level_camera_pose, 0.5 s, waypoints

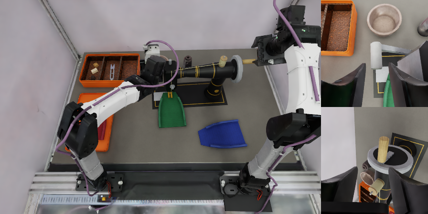R 359 554 545, 19 80 56, 8 56 -83, 54. L -63 666 555, -3 46 89, 100 1 3, 39. Camera 858, -3 87 49, 100 4 0
R590638386519580556508556417054 L484667389497546589600501503039

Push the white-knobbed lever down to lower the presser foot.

R590645386512588546504545411054 L484666392496543590600502503038
